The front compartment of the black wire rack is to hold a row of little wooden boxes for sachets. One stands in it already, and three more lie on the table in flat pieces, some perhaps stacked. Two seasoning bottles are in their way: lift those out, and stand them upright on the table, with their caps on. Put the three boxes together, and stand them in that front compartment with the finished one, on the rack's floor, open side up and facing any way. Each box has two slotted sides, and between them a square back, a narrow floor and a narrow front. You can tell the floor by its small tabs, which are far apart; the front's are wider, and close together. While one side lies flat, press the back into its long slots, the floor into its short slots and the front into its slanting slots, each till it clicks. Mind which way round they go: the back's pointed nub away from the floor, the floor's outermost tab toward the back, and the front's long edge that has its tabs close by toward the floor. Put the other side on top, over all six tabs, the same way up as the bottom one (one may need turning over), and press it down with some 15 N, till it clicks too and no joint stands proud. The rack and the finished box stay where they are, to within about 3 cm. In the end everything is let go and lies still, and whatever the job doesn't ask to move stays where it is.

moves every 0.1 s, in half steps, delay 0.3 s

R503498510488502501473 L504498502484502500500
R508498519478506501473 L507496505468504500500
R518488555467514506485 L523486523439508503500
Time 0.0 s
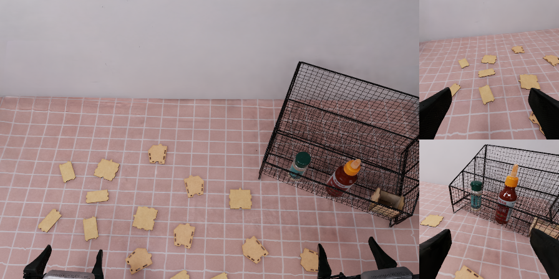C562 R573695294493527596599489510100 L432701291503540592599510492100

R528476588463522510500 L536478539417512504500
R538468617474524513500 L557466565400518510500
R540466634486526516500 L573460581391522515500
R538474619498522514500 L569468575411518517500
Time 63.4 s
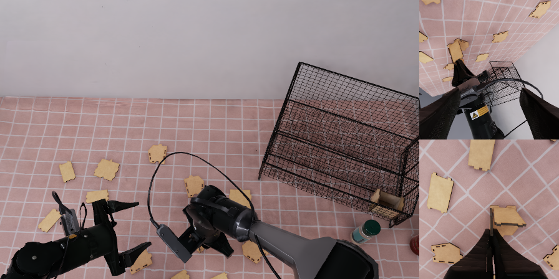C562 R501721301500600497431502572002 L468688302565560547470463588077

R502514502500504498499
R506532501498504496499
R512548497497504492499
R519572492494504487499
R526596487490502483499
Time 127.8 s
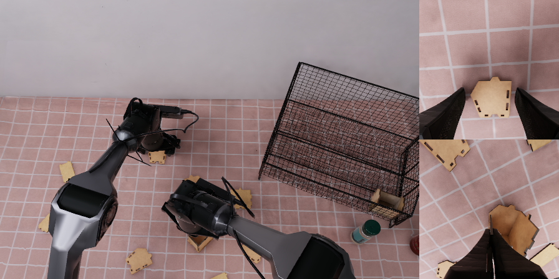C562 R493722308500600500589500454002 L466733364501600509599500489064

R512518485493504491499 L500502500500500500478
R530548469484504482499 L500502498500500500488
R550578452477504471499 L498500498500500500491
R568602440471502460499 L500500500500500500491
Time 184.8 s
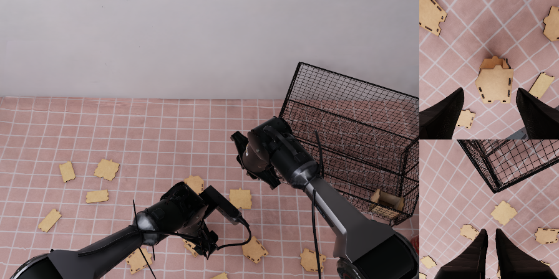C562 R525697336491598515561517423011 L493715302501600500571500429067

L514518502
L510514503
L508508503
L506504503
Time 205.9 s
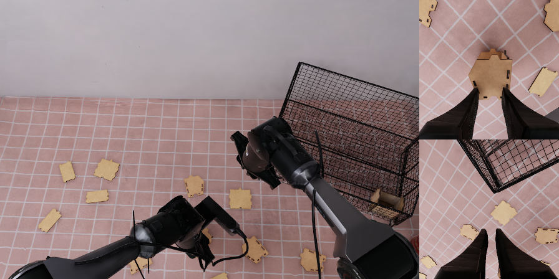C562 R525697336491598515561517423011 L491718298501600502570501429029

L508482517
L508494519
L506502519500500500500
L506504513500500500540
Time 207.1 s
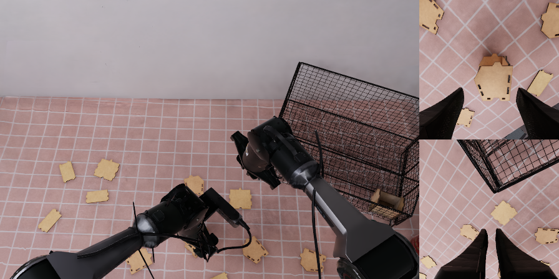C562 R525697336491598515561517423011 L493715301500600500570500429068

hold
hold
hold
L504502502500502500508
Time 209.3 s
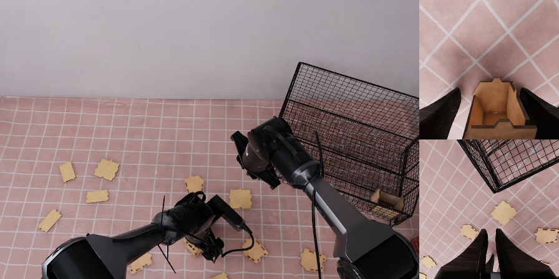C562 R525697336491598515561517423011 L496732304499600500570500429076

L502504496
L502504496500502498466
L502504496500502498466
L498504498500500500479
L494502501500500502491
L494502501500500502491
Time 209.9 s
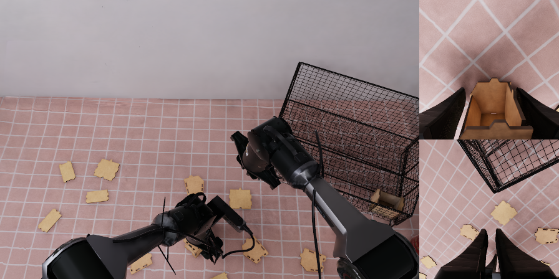C562 R525697336491598515561517423011 L497733303500600500570500428057

L494502501500500502491
L494502499
L496502500
L496502500
L496502500
L496500500
L494498499
L494488499
L492478501
L494472503
L496464503
L503466504
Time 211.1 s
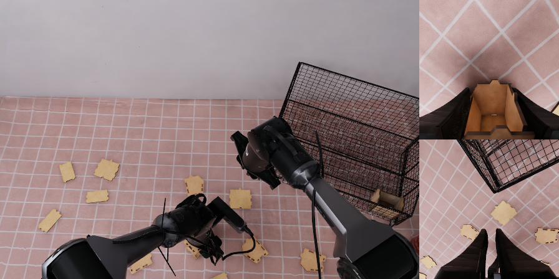C562 R525697336491598515561517423011 L496733303500600500570500429051

L507470505
L511474505
L513476508
L513476508
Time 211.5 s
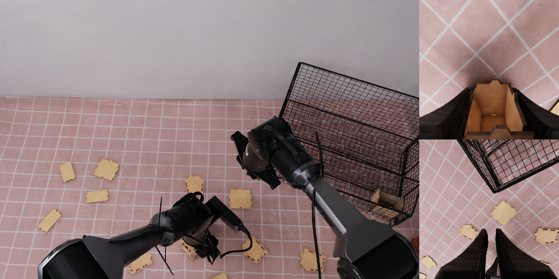C562 R525697336491598515561517423011 L494731302498600499570500429051

L511476507
L511480507
L509486505
L506494503
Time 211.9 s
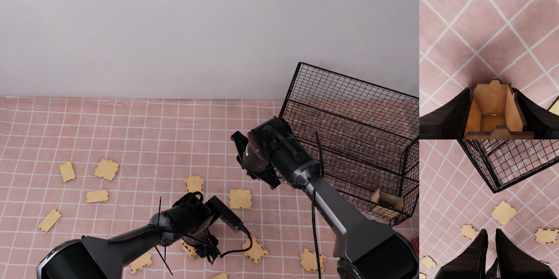C562 R525697336491598515561517423011 L495730302499600499570500429051

hold
hold
hold
L474500501498494502490
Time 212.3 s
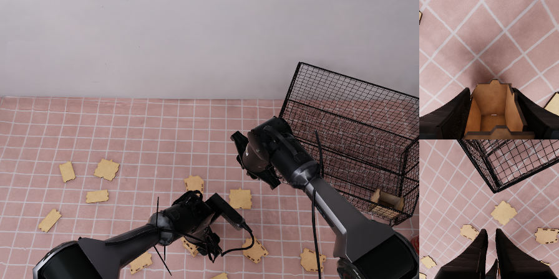C562 R525697336491598515561517423011 L496728303500600500570500429051

L449500502498488502490
L401504502496478503490
L365508502493468505490
L346508504496460503490
L346506506498456500490
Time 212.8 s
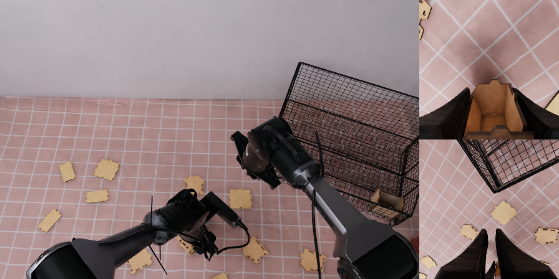C562 R525697336491598515561517423011 L489727303499600499573500432051

L350506506500450498490
L352508506502446496490
L358508505502442496490
L363508503505442495490
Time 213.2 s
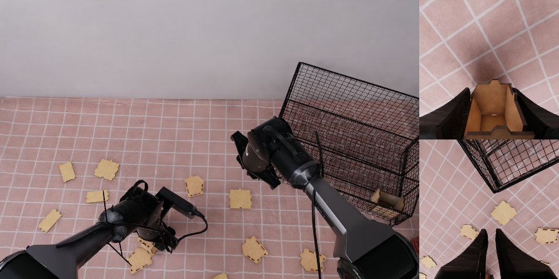C562 R525697336491598515561517423011 L462727304497600497587501451051

L387514502504450497490
L409520501506458497490
L450526500504474497490
L480530500502486496490
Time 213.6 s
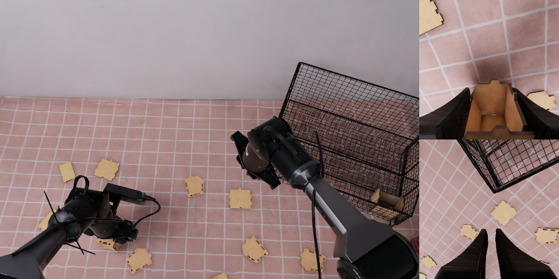C562 R525697336491598515561517423011 L439728305499600498598501481051

L498530498500494498490
L502530496
L503526494
L503522494
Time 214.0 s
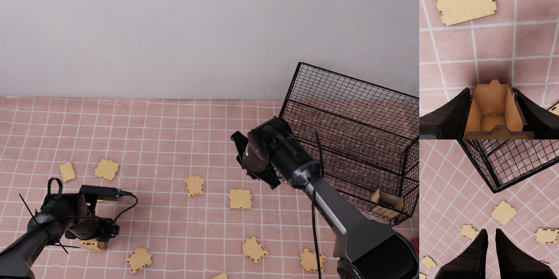C562 R525697336491598515561517423011 L433730306500600500599501490051

L503516494
L503514492
L503514492
L503514492
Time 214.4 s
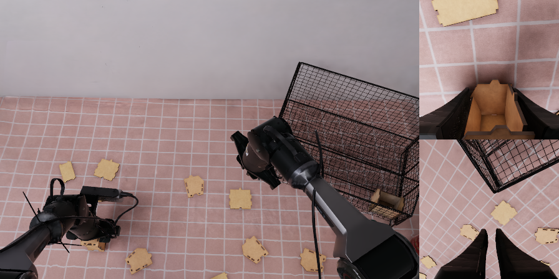C562 R525697336491598515561517423011 L433732306499600500599501490051

L503510494498496498529
L503510494498496498529
L503510494498498498519
L503510492
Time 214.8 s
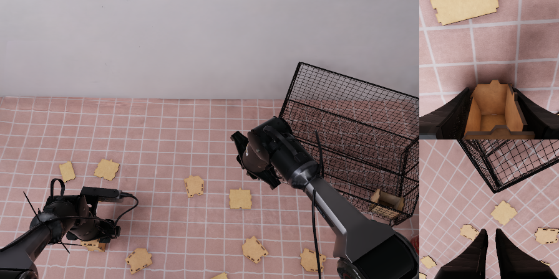C562 R525697336491598515561517423011 L433732306499600500600501490059

L503510492
L503508492
L503508492
L501506492
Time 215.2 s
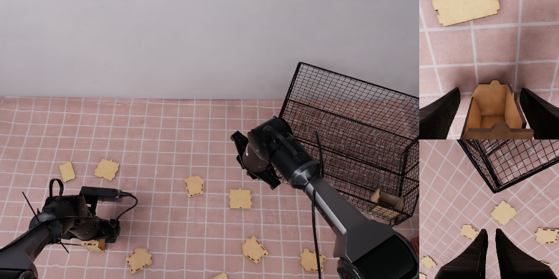C562 R525697336491598515561517423011 L433733306500600501600500490077

L501504492
L501488492
L501474492
L501460492
L498446496
L498436502
L498434502502498502500
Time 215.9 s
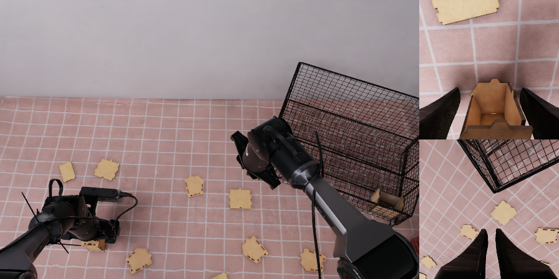C562 R525697336491598515561517423011 L433731305500600499600499491077

L494436499
L493440495
L492450487
L490458479
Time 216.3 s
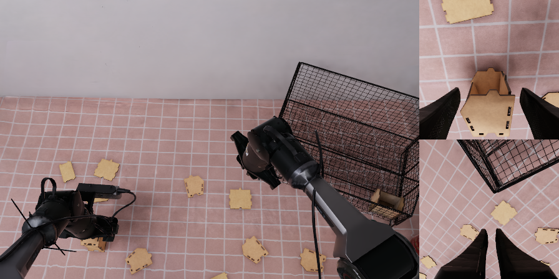C562 R525697336491598515561517423011 L434723305501600499600499492077

L490468479
L488476480
L488484484
L489488491
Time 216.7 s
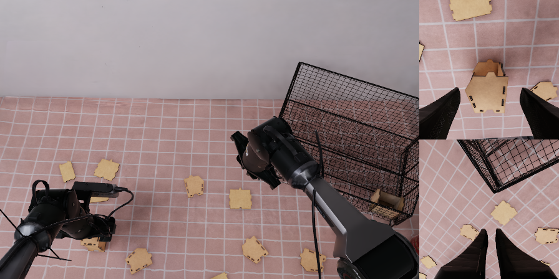C562 R525697336491598515561517423011 L434717303502600500600499492077

L491490493
L491490495
L491490495
L491490495
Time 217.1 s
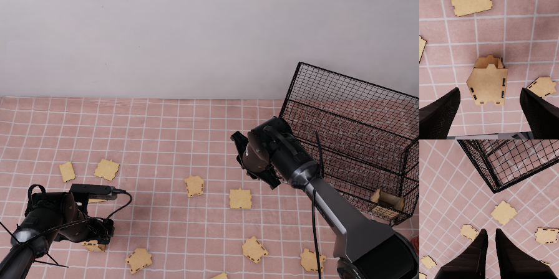C562 R525697336491598515561517423011 L434717301502600500600498492077

L492492497
L496494500
hold
hold
hold
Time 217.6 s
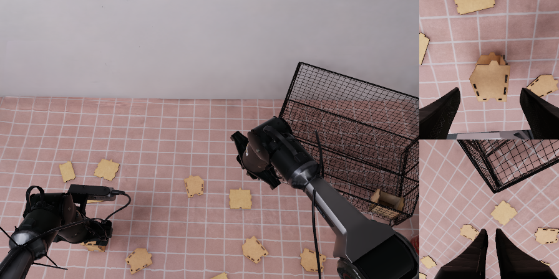C562 R525697336491598515561517423011 L433716301500600500600500491077

hold
hold
L499500506500502500460
L499500506500502500460
L501502508500504498460
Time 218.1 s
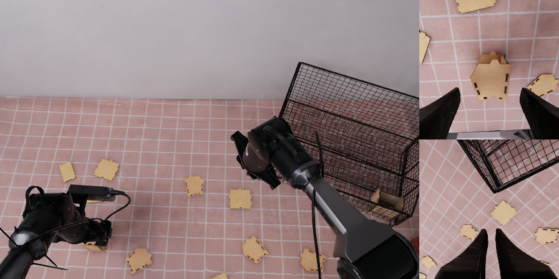C562 R525697336491598515561517423011 L433715301500600500600500492077

L501506510498504498475
L501508510498506500488
L503510510
L503512506
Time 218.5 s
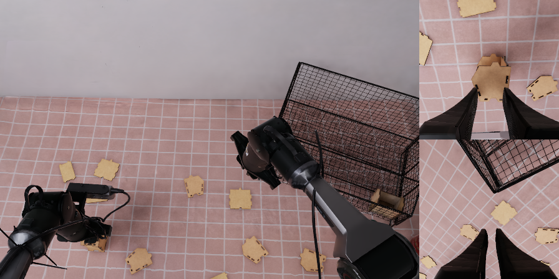C562 R525697336491598515561517423011 L432715302500600501600500491023

L503512504
L504512502
L504514502
L504516502
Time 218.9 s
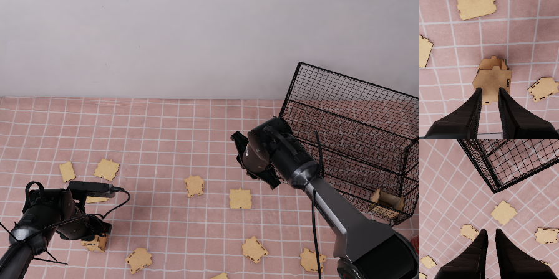C562 R525697336491598515561517423011 L432715302500600500600500491020

L504520500
L503526490496504500500
L502532480490504499500
L502542470484504500500
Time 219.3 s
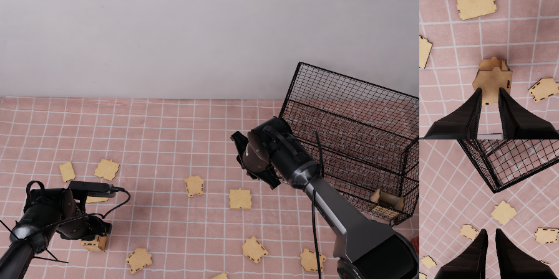C562 R525697336491598515561517423011 L432716303500600500600500491020

L501554458478502499500
L500564448474502501500
L499570441471502505500
L497570439471502507500
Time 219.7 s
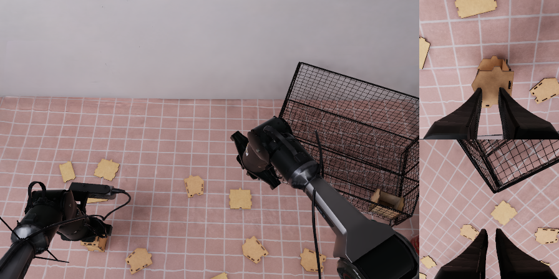C562 R525697336491598515561517423011 L432717302500600499600500490020

L498574435471502511500
L498576431473502505500
L497578429476502499500
L496580433477500493500
L498582437477500491500
L498584451475500491500
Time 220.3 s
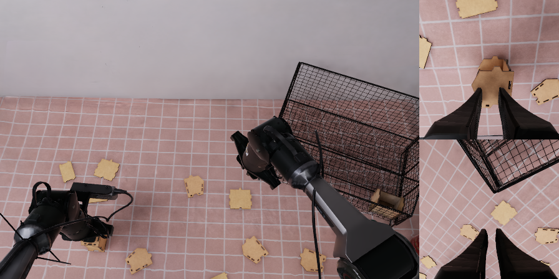C562 R525697336491598515561517423011 L432717302497600501599503490020

L498586464475500491500
L499588478476502497500
L499590492479502504500
L500594498485502508500
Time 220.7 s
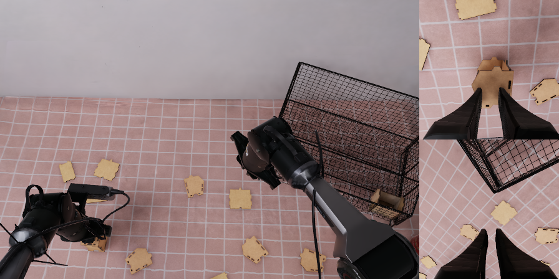C562 R525697336491598515561517423011 L432717302502600501599498490020

L500594504493502511500
L502594502501502510500
L502594500505502511500
L500594498507500505500
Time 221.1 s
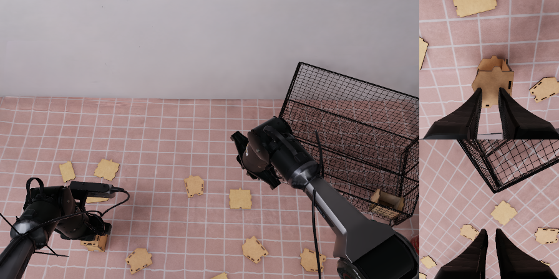C562 R525697336491598515561517423011 L432717302500600496599499490020

L498594496510500499500
L498596504507500495500
L497598512
L497600524
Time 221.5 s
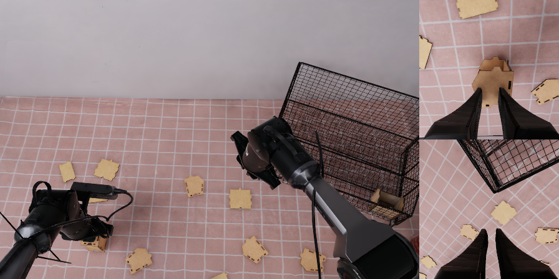C562 R525697336491598515561517423011 L432717302497600501599503490020

L497602538496500500500
L496602532496500498500
L493604523498500496500
L494604517504498498500
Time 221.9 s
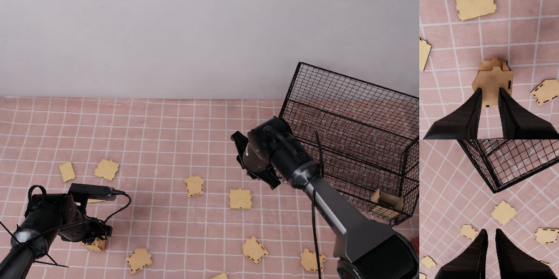C562 R525697336491598515561517423011 L432717302499600501599501489020

L494602513
L498598518507498507500
L502598518509500511500
L500600518507498509500
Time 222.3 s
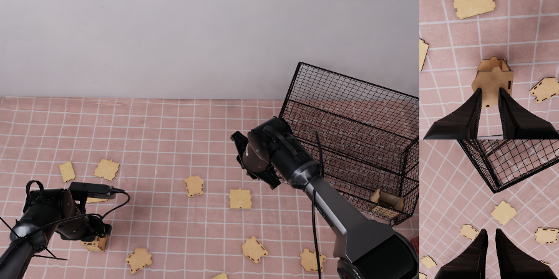C562 R525697336491598515561517423011 L432718303501600499599499489020

L498600518504498502500
L496600518
L496600516502498496500
L496600516
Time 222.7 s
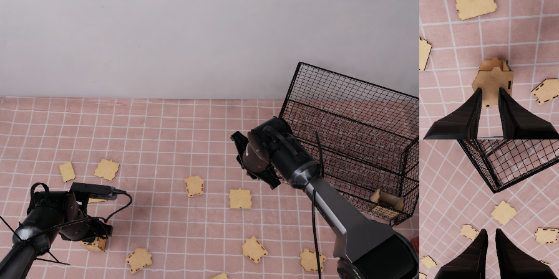C562 R525697336491598515561517423011 L432717303498600501599502489020

L496598516
L496600516
L496600516
L496600516
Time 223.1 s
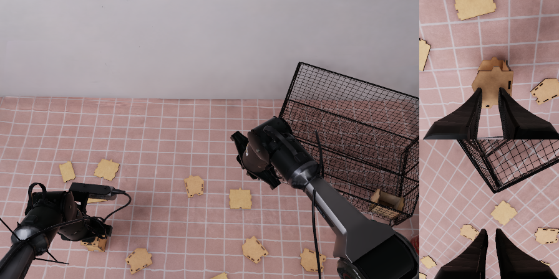C562 R525697336491598515561517423011 L432717303500600501599500489020

L496600516
L496600516
L496600516
L496600516
L496600516
L496600516
L496600516
L496600516
L500500500500500500500
hold
L510508499
L510514497
L508514499
L506502499
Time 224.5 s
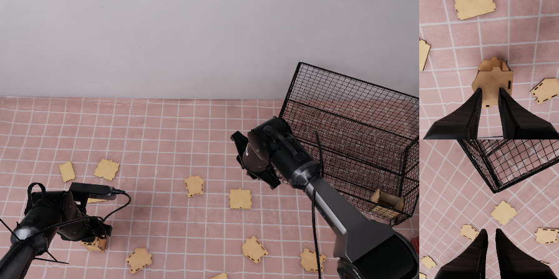C562 R525697336491598515561517423011 L432717302500600500599500489020

L506492497
L506480497494498499500
L507468495
L507478493
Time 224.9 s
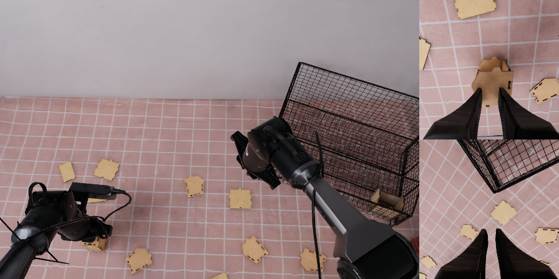C562 R525697336491598515561517423011 L432717302499600500599501489020

L507492491
L507506489500498500540
L506510487500498500540
L506510487500498500534
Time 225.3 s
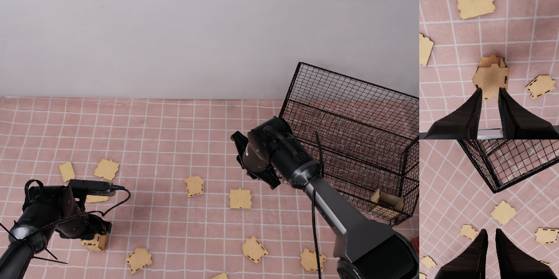C562 R525697336491598515561517423011 L433713302500600498600500491020

L503508490500500500515
L504506497500500500505
L502506498
L502506498
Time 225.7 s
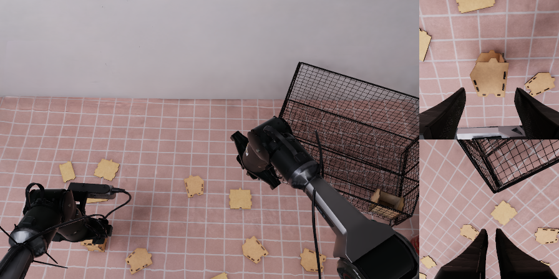C562 R525697336491598515561517423011 L433714300500600498600500493067

L502506498
L502506500
L502504500
hold
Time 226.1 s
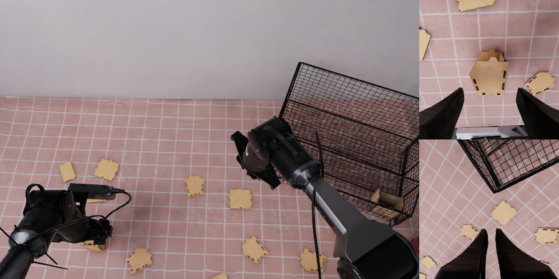C562 R525697336491598515561517423011 L433714300500600497600500493068

hold
hold
L502502500494502499460
L502504500490502501460
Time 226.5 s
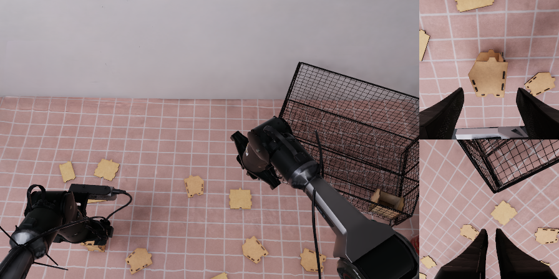C562 R525697336491598515561517423011 L434714300500600498600500492068

L504504502478504501466
L504504502469506502485
L504504500469506502495
L502504498474506501500
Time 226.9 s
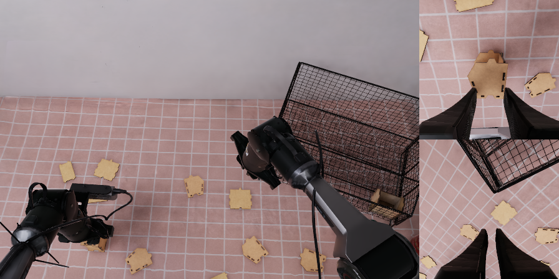C562 R525697336491598515561517423011 L434715301500600495600500492025

L500502498484504500500
L500502498492504501500
L500502498
L500504498
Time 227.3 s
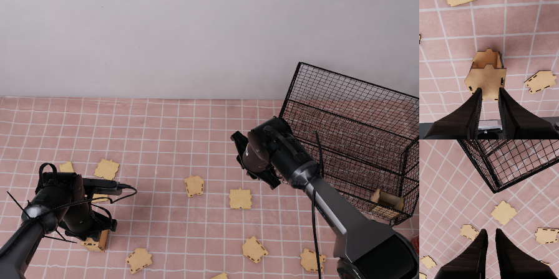C562 R525697336491598515561517423011 L434716301498598481600500490020

L500508498
L500510498
L500516498496500500500
L500520496
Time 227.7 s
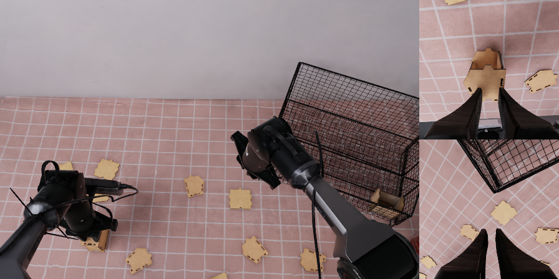C562 R525697336491598515561517423011 L435716301498598481599500489020

L499536490492500499500
L498552486490500501500
L496566483488500501500
L496574485490500501500
L495582487492500501500
L495592491492500501500
L494598497496500503500
L495606505500500504500
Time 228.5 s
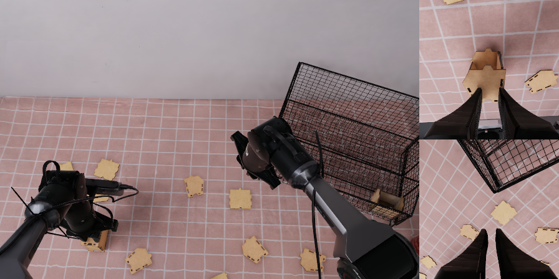C562 R525697336491598515561517423011 L435717301498598481599500489020

L498610520507500505500
L498616534513500506500
L495620544516500500500
L492624551519500494500
L493626562523500495500
L493628572527500495500
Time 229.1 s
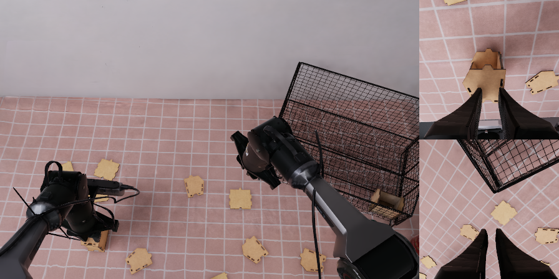C562 R525697336491598515561517423011 L435717301496598481599502489020

L498630582532500502500
L501634593535498506500
L504634597535498506500
L506638599534498506500
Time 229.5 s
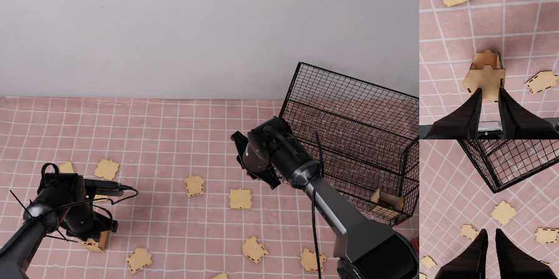C562 R525697336491598515561517423011 L435717301499599484599500489020

L502638597530498502500
L500638597529498497500
L497640594527498495500
L493640594525500493500
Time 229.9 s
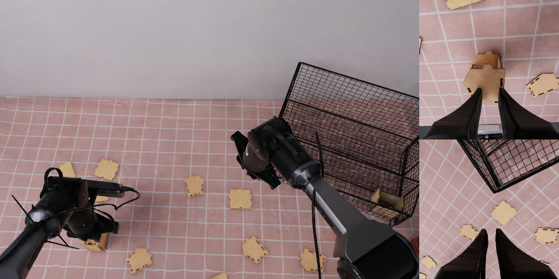C562 R525697336491598515561517423011 L435717302495599487599504488020

L491640592525498493500
L487640591525498493500
L491640590525498497500
L493640590524496501500
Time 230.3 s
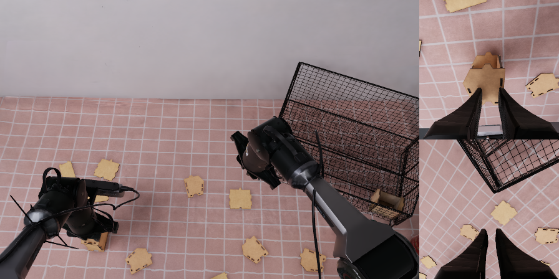C562 R525697336491598515561517423011 L435717302498599488599501487020

L495642588524496503500
L497642588526496505500
L497640588526498505500
L497640588526498503500
